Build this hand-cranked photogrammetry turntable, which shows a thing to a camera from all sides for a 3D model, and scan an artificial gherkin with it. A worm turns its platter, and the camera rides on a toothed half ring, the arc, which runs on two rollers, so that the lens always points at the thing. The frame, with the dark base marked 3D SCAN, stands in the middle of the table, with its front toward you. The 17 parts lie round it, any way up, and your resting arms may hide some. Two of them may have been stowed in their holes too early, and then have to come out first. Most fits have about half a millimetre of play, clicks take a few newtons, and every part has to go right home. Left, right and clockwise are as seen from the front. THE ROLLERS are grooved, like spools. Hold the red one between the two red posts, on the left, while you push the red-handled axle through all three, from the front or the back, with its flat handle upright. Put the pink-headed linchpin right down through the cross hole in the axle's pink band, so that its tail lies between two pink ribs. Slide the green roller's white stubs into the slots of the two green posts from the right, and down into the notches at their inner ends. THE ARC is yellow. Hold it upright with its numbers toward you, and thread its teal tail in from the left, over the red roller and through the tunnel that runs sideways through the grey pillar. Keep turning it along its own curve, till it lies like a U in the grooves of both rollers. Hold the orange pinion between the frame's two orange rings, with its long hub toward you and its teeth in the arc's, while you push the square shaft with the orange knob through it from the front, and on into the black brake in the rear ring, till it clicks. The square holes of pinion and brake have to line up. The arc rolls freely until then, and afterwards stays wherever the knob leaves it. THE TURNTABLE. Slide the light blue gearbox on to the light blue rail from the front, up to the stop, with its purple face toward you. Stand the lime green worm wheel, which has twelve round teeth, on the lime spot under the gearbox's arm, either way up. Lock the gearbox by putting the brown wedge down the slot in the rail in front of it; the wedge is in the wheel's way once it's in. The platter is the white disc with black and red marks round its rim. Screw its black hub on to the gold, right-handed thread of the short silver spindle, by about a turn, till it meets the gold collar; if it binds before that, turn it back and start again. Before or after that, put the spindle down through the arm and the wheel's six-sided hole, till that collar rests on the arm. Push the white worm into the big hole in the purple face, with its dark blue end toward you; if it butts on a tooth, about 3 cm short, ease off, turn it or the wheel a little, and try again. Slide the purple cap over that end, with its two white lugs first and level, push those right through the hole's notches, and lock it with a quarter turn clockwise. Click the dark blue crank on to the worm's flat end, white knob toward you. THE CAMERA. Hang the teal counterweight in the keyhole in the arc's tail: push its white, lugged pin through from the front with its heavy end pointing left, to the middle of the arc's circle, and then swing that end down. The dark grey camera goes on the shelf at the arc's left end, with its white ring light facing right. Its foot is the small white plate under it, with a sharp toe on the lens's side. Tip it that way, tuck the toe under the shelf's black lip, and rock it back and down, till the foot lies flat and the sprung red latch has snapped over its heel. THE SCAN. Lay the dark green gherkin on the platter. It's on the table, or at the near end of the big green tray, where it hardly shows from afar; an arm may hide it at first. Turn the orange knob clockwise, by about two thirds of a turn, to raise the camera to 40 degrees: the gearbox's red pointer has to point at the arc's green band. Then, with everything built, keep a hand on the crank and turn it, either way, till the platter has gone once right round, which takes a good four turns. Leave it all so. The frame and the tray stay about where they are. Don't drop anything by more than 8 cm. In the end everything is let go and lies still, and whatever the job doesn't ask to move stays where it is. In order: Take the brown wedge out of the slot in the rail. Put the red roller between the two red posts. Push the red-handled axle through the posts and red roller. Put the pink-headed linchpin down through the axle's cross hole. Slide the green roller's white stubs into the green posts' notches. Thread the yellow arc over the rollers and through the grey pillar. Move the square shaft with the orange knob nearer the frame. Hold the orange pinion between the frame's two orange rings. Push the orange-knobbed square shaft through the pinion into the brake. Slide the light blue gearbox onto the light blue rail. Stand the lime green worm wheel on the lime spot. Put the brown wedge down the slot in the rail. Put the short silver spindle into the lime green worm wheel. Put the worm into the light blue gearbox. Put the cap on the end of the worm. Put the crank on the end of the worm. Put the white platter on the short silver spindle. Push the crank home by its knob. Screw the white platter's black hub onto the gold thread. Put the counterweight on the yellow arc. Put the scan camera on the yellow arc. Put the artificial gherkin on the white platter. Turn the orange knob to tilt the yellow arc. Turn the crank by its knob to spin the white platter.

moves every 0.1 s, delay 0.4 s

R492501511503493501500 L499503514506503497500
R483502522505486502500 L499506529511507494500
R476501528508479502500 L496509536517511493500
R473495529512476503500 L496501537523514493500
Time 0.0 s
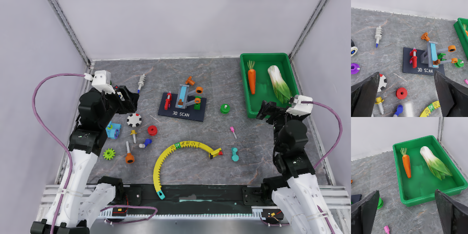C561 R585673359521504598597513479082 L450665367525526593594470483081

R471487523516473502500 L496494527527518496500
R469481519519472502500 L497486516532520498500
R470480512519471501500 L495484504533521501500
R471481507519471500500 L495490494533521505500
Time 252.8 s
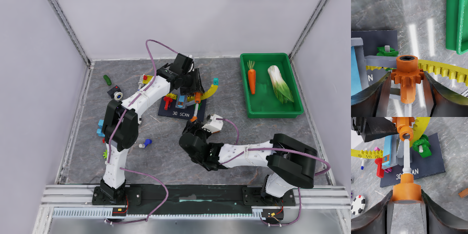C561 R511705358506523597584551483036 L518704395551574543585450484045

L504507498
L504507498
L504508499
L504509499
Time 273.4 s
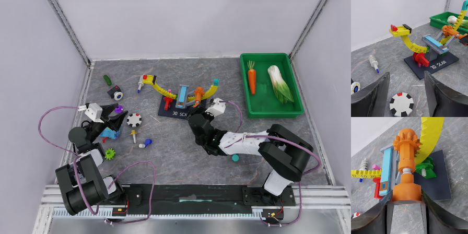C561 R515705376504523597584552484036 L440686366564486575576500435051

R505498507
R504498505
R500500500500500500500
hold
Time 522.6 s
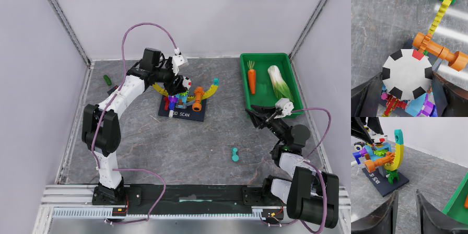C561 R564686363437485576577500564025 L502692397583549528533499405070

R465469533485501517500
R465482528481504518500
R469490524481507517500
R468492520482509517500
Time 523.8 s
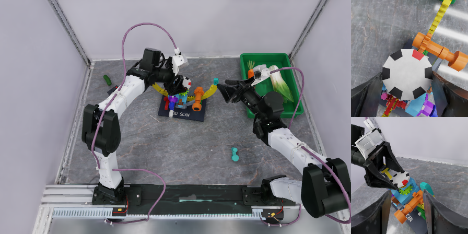C561 R535666379442486580572538558045 L502692397583549528533499405070

R472505493487513512500
R474507492487514512500
R474507489488514512500
R475510486489515512500
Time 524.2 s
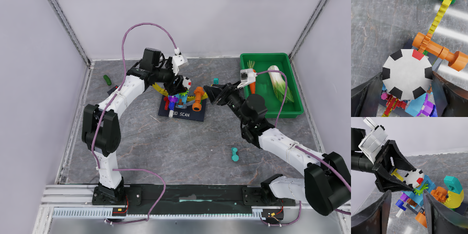C561 R522669377448492585570553548045 L502692397583549528533499405070

R478513484489516512500
R478514482489517512500
R487506489493514510500
R489508489494515509500
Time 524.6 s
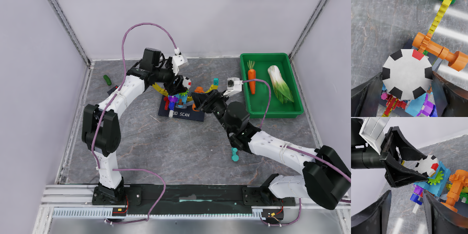C561 R512674371456499590569564534045 L502692397583549528533499405070

R488510487495515509500
R482515480494516510500
R484509484496512509500
R488510490497514511500
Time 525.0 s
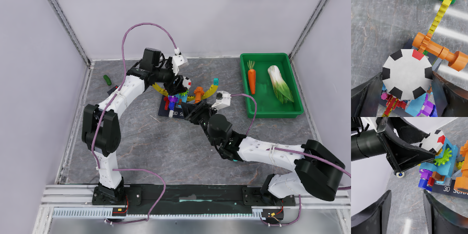C561 R505680365466505594568571521045 L502692397583549528533499405070

R488512494498515512500
R482521490498516512500
R479528495498514511500
R483528506498514512500
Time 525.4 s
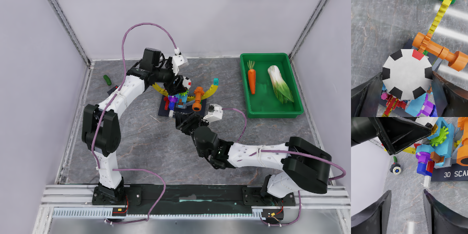C561 R499687358475510596567574510045 L502692397583549528533499405070

R487523515499513512500
R491513512500510511500
R493509513500508510500
R496506515500506509500
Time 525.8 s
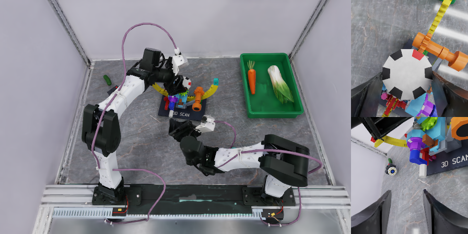C561 R493699356486513598564577499045 L502692397583549528533499405070

R495507516500505508500
R498509516500505506500
R497507514500504505500
R496504511500503505500
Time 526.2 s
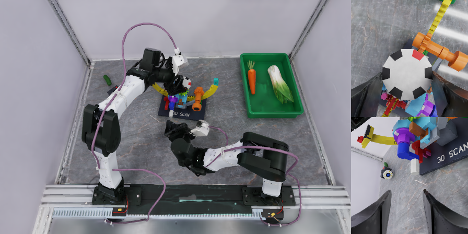C561 R489705359491514599559581494045 L502692397583549528533499405070

R496502511500502504500
R497503510500502504500
R497504510500502503500
R496505510500501503500
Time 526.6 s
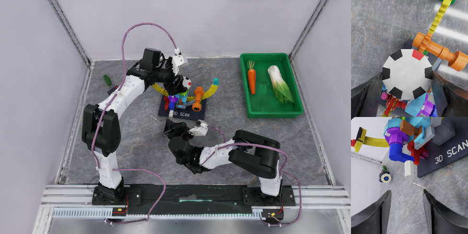C561 R489709362494514599557582492045 L502692397583549528533499405070

R496502508500501503500
R497499506500501503500
R497497505500500503500
R497497504
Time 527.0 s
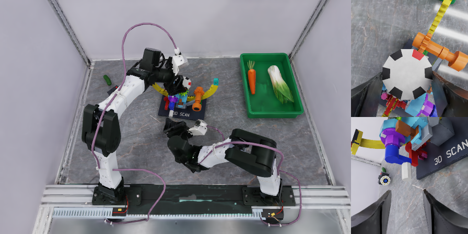C561 R489711364495515599556582490045 L502692397583549528533499405070

R497498504
R497498504
R498498504
R499500502
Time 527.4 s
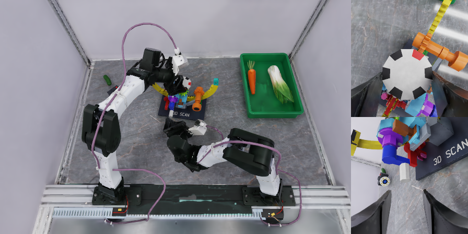C561 R489712364496515599555583490045 L502692397583549528533499405070

R500502501
R499502500
hold
hold
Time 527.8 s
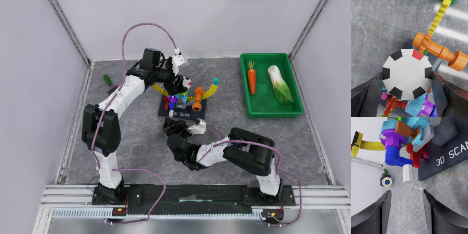C561 R488711365495514599553584490045 L502692397583549528533499405070

hold
hold
R500501504
R500501509
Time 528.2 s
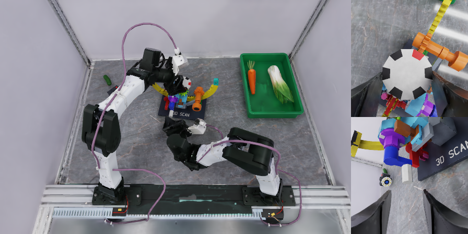C561 R488711365495515599554584490045 L502692397583549528533499405070

R500502513
R499502515
R498501509
R497500507
R498499507
R498499508
R499499510
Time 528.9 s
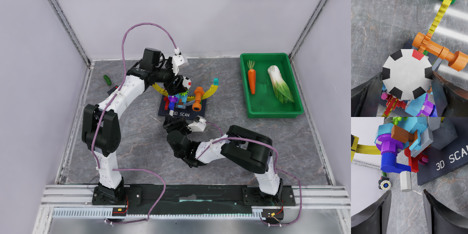C561 R488712370496515599553584489045 L502692397583549528533499405070

R498499509502500499500
R498499509
R498499506
R499498503
